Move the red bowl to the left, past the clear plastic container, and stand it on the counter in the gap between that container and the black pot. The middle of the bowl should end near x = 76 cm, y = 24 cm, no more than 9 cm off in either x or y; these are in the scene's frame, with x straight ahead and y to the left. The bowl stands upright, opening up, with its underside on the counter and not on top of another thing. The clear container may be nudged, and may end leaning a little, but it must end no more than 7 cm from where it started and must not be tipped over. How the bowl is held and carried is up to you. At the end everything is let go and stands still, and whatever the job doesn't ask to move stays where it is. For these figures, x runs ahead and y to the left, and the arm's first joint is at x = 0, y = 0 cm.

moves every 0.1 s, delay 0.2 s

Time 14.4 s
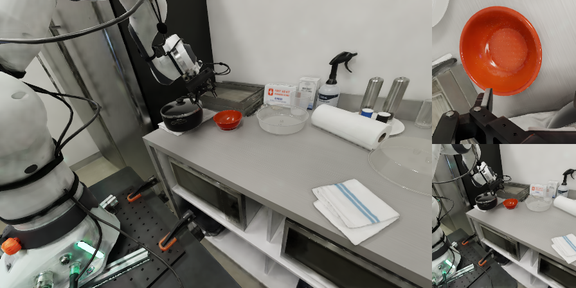C534 R481588478536592513414539466085e442467370

R498500488
R498499490
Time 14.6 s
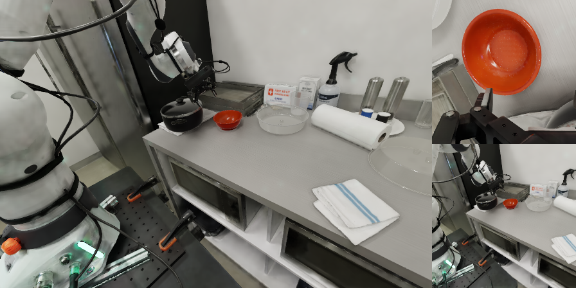C534 R481586477536592513414538466085e441466369

R498497492
R498496493
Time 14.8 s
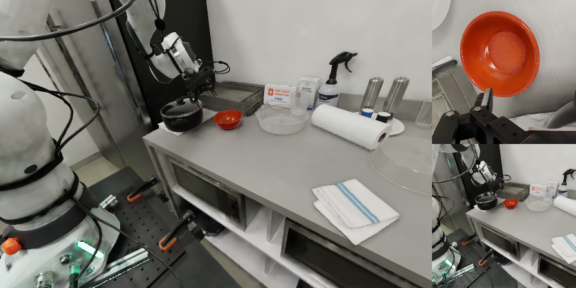C534 R481587476536592513414538466085e441466369

R499496495
R499498497
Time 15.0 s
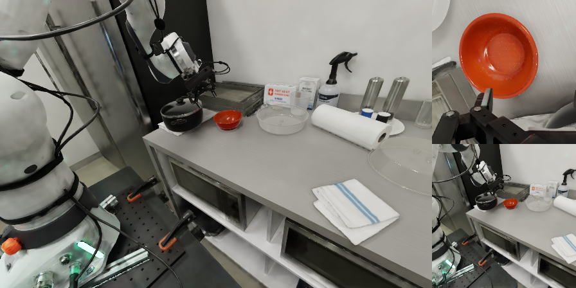C534 R481587475536593512414538466085e441465369

hold
hold
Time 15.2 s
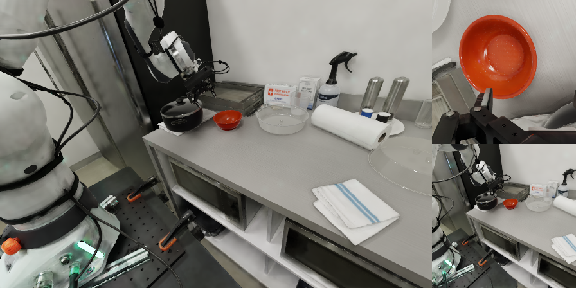C534 R480586474536593512414538466085e441464368

hold
hold
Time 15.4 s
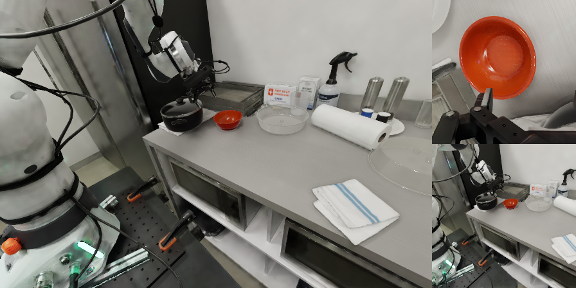C534 R480586474536593512414538466085e441464368

hold
R501501501
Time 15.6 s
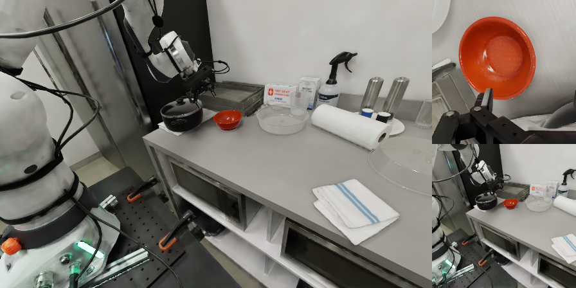C534 R480586474536593512414538466085e441464368

R501501501
hold
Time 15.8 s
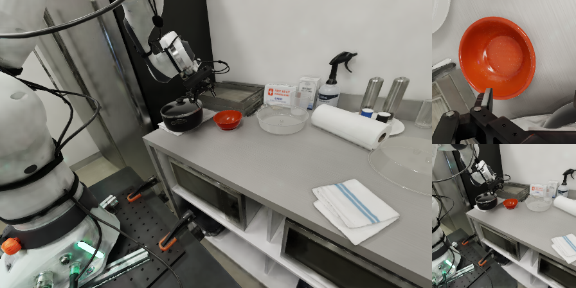C534 R480586474536593512414538466085e441464368

hold
hold
